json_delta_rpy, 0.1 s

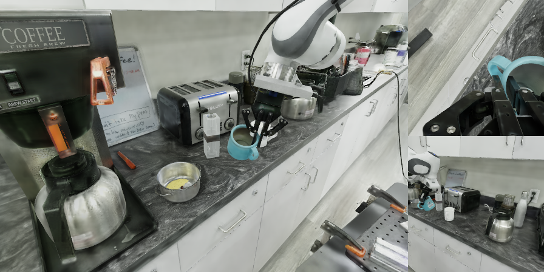R 418 233 113, -10 36 -93, 69 69 20, 13. Camera 49 631 428, 75 -45 -49, -52 -85 -2

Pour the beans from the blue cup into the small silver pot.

{"arm": {"position": {"x": 7.3, "y": -6.5, "z": -3.5}, "rotation": {"roll": 1.8, "pitch": 3.3, "yaw": -1.5}, "grip": 0.00}}
